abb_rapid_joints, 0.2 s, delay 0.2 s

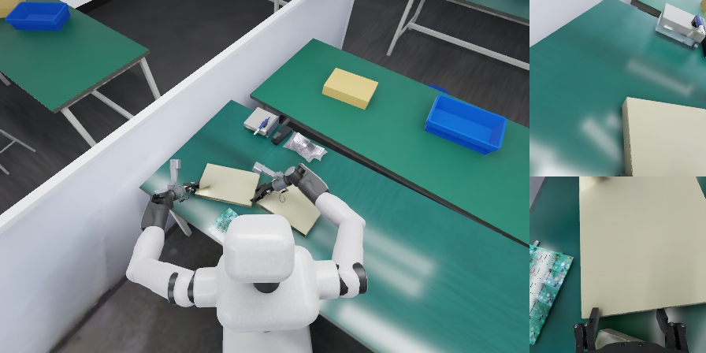R joints 52 23 -67 -60 38 36 45, 499 23 30, 6 67 -74, 88 -38 -28, 70. L joints -30 44 36 -63 -57 30 -19, 591 316 18, 66 -38 -65, -26 -92 28, 0. Camera -154 14 1256, 53 -3 -85, -5 -100 0
T_ROB_R: MoveAbsJ [52.4,23.0,-66.8,-59.6,38.2,36.1,44.8], vmax, fine, tool0;
T_ROB_R: g_MoveTo 70.0;
T_ROB_L: MoveAbsJ [-29.6,44.1,36.1,-62.5,-57.3,29.6,-19.2], vmax, fine, tool0;
T_ROB_L: g_MoveTo 0.0;

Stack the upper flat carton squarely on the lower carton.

T_ROB_R: MoveAbsJ [52.7,22.2,-66.7,-59.1,38.1,36.2,44.6], vmax, fine, tool0;
T_ROB_R: g_MoveTo 70.4;
T_ROB_L: MoveAbsJ [-29.0,44.3,35.6,-64.3,-57.9,30.3,-18.0], vmax, fine, tool0;
